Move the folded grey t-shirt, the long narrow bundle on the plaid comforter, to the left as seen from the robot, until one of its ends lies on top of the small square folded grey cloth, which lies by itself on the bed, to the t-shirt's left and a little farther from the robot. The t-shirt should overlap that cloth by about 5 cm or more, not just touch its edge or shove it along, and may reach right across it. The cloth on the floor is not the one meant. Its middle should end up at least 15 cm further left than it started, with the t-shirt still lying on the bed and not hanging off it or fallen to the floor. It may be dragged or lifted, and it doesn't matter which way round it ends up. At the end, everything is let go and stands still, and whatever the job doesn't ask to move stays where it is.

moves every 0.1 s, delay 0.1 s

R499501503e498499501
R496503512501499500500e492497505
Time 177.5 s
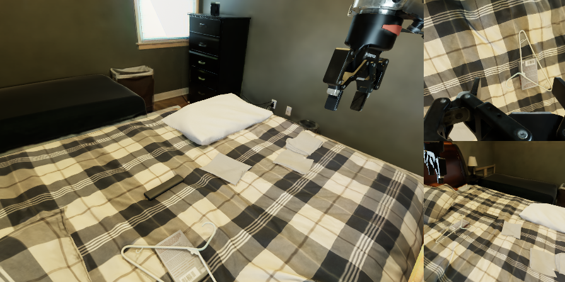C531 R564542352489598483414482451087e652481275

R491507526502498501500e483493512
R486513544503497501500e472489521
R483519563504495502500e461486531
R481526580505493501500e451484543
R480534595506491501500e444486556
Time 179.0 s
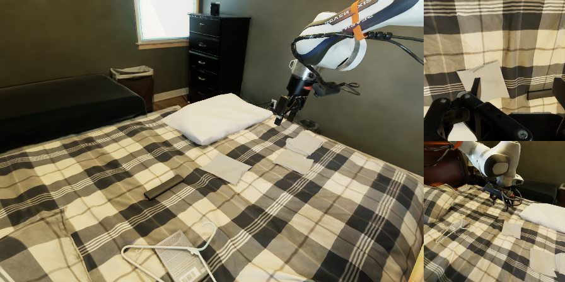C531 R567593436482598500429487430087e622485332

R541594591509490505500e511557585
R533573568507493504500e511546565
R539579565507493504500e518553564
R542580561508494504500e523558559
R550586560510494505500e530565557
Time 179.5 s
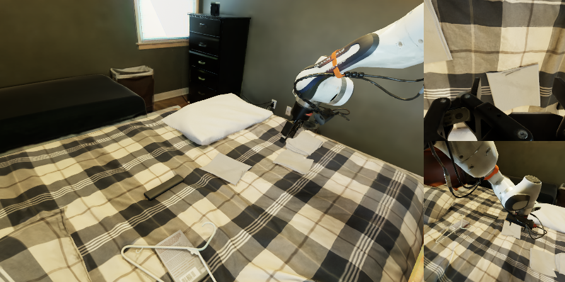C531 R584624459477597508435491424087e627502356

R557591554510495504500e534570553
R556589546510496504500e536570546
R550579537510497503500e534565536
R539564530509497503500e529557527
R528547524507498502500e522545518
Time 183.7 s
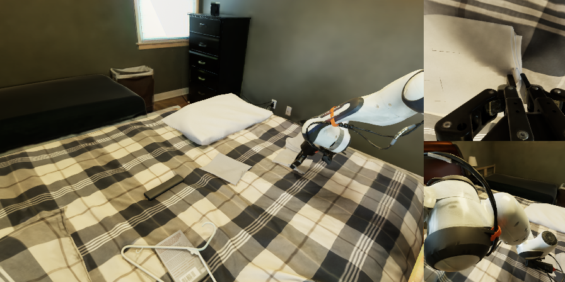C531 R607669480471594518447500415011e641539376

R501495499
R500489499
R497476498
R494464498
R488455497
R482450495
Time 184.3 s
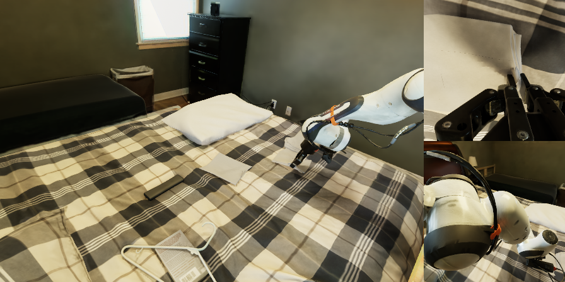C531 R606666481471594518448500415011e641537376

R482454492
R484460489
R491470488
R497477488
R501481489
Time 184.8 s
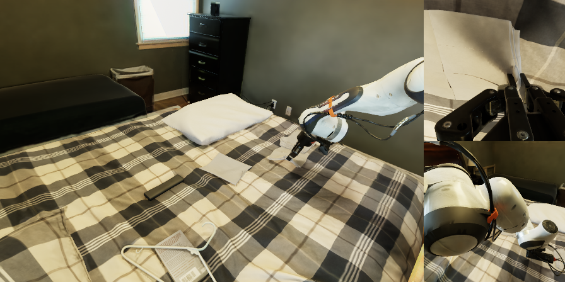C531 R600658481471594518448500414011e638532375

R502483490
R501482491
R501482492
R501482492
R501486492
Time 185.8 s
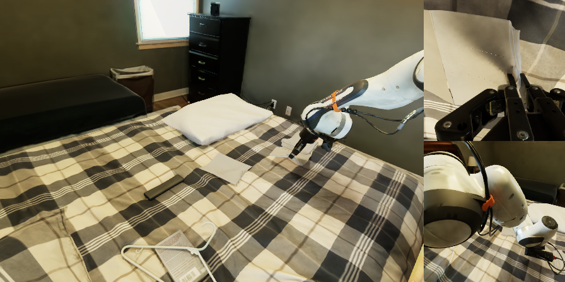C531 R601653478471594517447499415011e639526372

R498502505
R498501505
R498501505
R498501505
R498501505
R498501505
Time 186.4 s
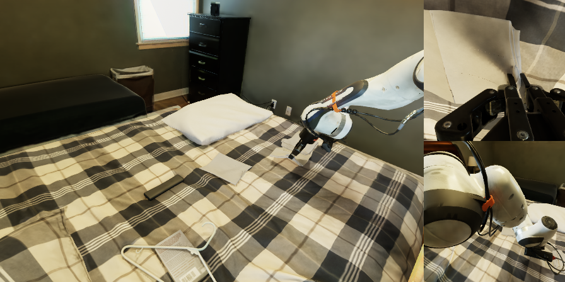C531 R601653478471594517447499415011e639526372

R499502505
R499502504
R500502504
R490495502
R480487500501501500490
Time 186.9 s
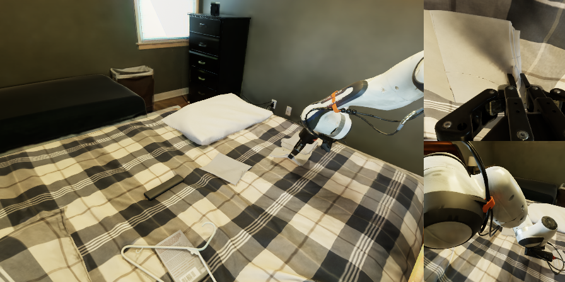C531 R600653479471594518446499416011e638526373

R468480498501503500490
R460476495500506499490
R460475493499506499490
R459475491499508498490
R462476490499510497490
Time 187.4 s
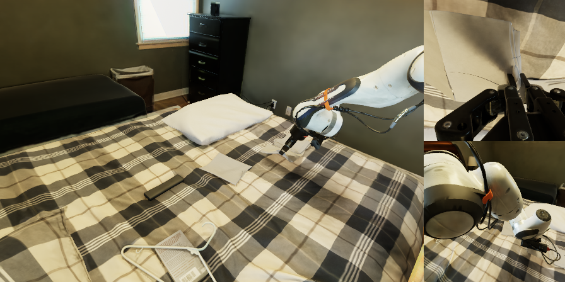C531 R585647480469593520442499418011e632525372

R463478489499512497490
R475483489499510497490
R475485489499511497490
R474487489499513497490
R468487488499515496490
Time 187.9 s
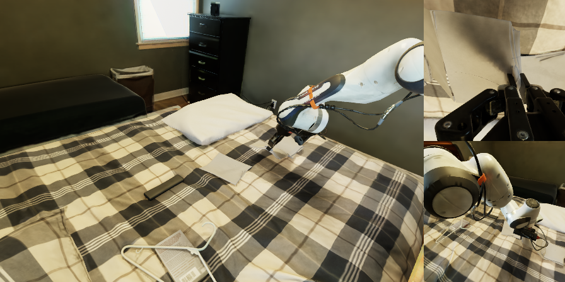C531 R571643479472593524432498426011e621523370

R475488489499511497490
R471489490500512497490
R470490492500513498490
R466492494500516497490
R474493495500512498490
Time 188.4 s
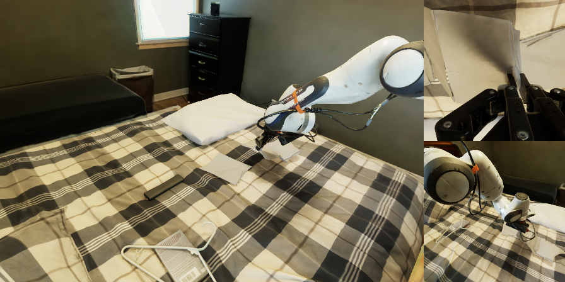C531 R557642476477593527422499438011e610522367

R470497496500512498490
R469501498500512498490
R464506499500513498490
R472506500500510498490
R470511500500509498490
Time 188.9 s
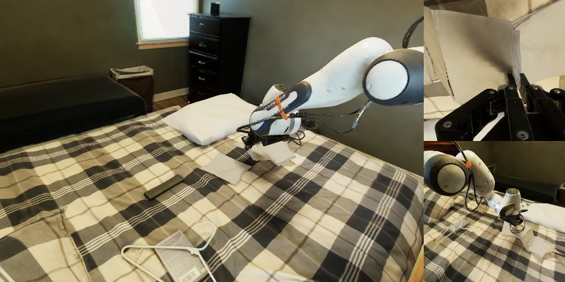C531 R543642474481593530414499449011e599525364

R469515501500509498490
R466518501499509498490
R474514501499507498490
R473519501499505498490
R475522502499504497490
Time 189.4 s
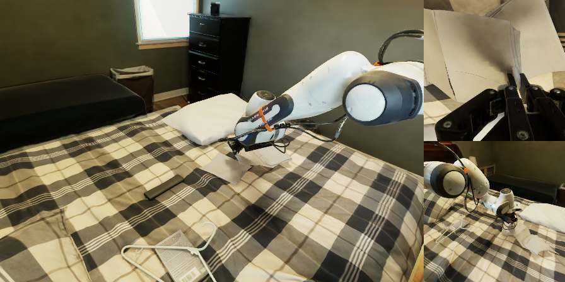C531 R531648473483593532410498456011e590534362

R476524503499503497490
R480520503500502497490
R484520503
R488518504
R491516504
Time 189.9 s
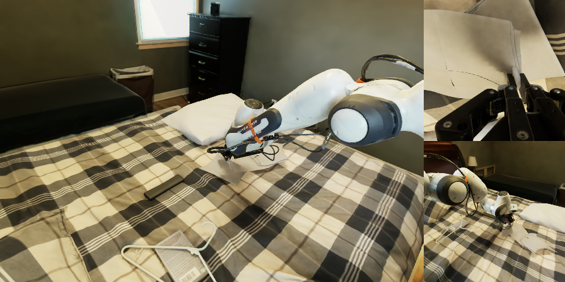C531 R523657472483593532409498458011e586543362

R493513504
R494510503
R497506502
R498505502499501497490
R498506501499501497490
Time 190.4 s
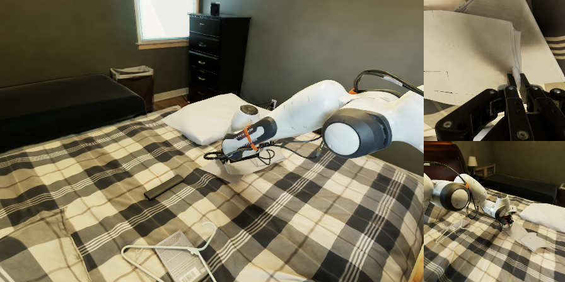C531 R520661473483593532409498458011e585550362

R498508500499501497490
R498509500499501497490
R499508499499501497490
R499505499499501497490
R500503499499500497490
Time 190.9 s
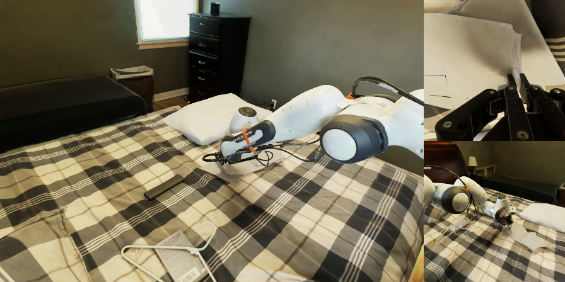C531 R519663473483593532409498458011e585552362

R501501499499500497490
R501501499499500497490
R502501498499500497490
R502501498
R502501499
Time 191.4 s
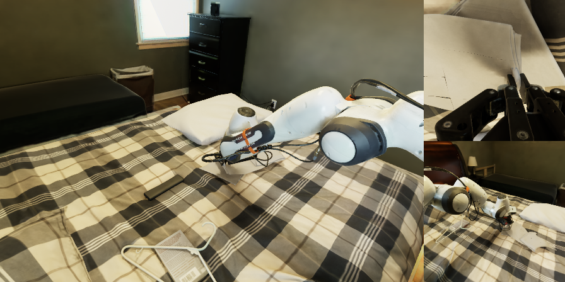C531 R519663473485594532409499458011e584553362

R502501499
hold
hold
hold
R502499500500501500539
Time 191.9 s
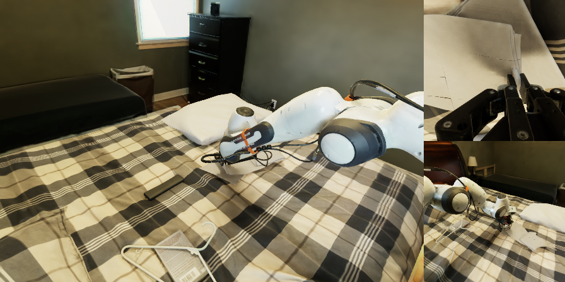C531 R519664473485594532409500458011e584554362

R502499500500501500539
R502496499500500500538
R502494498500500500529
R503485495500500500520
R504477492500500500511
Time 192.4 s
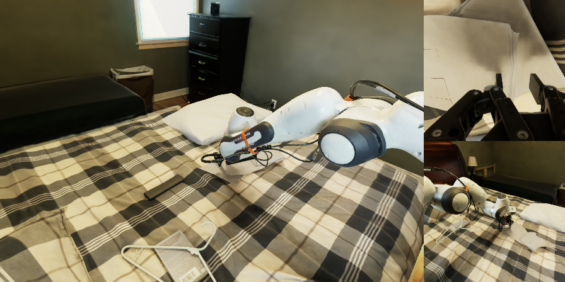C531 R519664473486594531409500459047e584552362

R507462486
R511451479
R514443473
R517439468
R518445467
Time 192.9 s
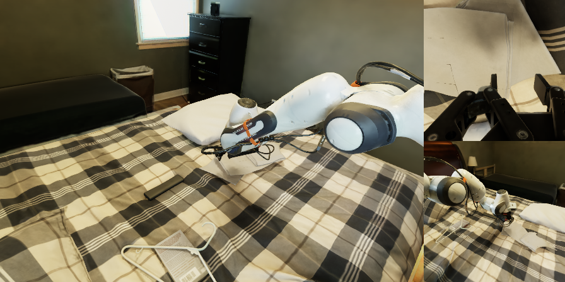C531 R520651471486594532408500460050e584541360

R518451466
R517463470
R515473474
R511482480
R508489485
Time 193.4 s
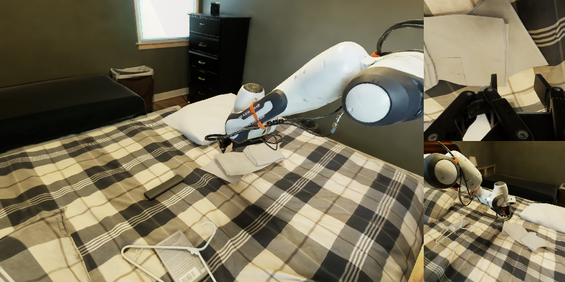C531 R524639465487594531408500461050e585526355

R506492488
R504493491502498500500
R503492492502498500500
R503491493502498500500
R503493492
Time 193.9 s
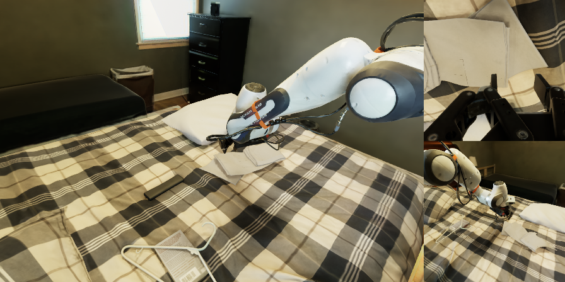C531 R524637464486594532408500460050e586524354

R505497492
R505501494
R504503496
R502503499
R500502501
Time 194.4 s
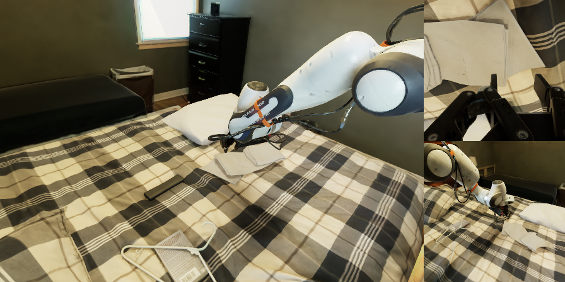C531 R525636461486594532409500460050e586521353

R499501502
R498500502
R498500502
R498500502
R498500502
R498500502
R498500502
R498500502
R498500502
R498501502
R499501502
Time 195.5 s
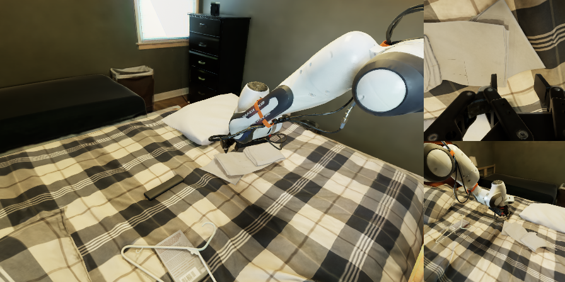C531 R525636462486594532409501459050e586521353

R499502501
R499502501
R499502501
R499502501
R500503501
R500502501
hold
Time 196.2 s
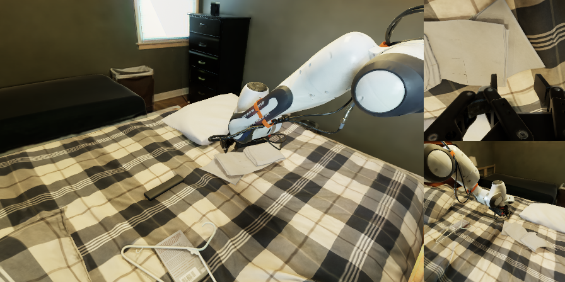C531 R525636462486594532409501459050e586521353

done
